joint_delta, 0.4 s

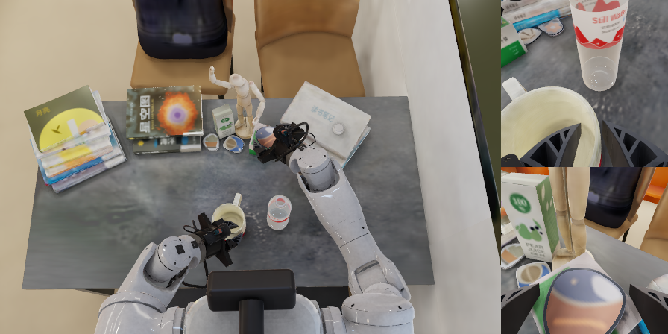R joints 106 72 -117 -83 13 34 16, 547 -45 84, 66 48 -58, 59 -81 0, 80. L joints 121 -58 -75 -132 11 37 -37, 262 47 100, 40 -58 -71, -86 -50 -7, 29. Camera 13 -9 1305, 34 1 -94, -1 -100 -2

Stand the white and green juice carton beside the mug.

R481482512452507525500501 L502507486462496532485501
